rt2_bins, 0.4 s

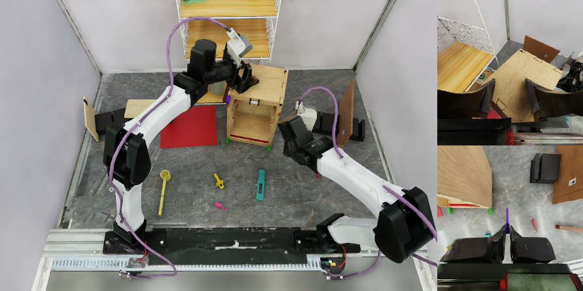R 285 -210 120, 70 -15 -70, -20 -98 1, 8. L 457 -67 289, 47 -86 -21, -88 -47 -4, 69. Camera -189 12 955, 50 2 -87, 0 -100 -3

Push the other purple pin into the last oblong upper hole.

0 116 163 185 125 123 133 255 128 128 128 128 128 128 40
